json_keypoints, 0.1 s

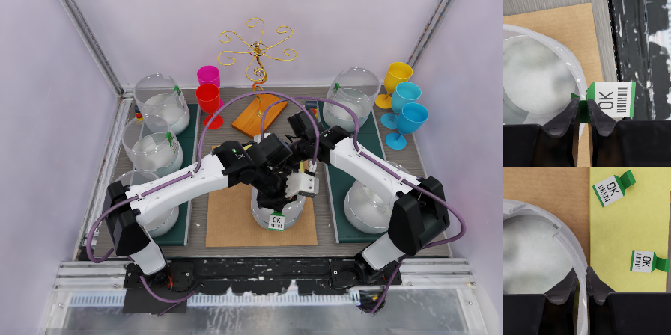R 277 -42 160, 9 70 -71, 99 1 13, 7. L 139 -53 200, -16 -58 -79, -98 16 8, 8. Camera -169 8 955, 49 2 -87, -1 -100 -2
{"right": {"points": [266.0, -126.2, 245.5, 263.2, -42.5, 158.5, 290.1, -42.4, 162.0]}, "left": {"points": [158.1, 17.4, 295.3, 125.0, -50.5, 201.0, 152.2, -54.9, 198.7]}}

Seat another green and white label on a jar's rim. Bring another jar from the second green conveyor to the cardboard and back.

{"right": {"points": [266.6, -125.6, 247.5, 268.6, -41.1, 161.7, 288.4, -41.1, 164.6]}, "left": {"points": [158.3, 18.3, 294.5, 106.2, -46.3, 201.7, 171.9, -57.0, 196.3]}}
